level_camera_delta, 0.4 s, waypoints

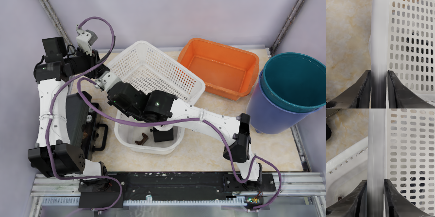R -166 665 399, -55 55 63, 64 -22 74, 13. L -246 636 531, 57 49 65, 80 -17 -58, 15. Camera 968, -3 88 48, 100 4 0

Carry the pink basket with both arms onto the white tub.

R490518476499504495487 L498518479495508493485
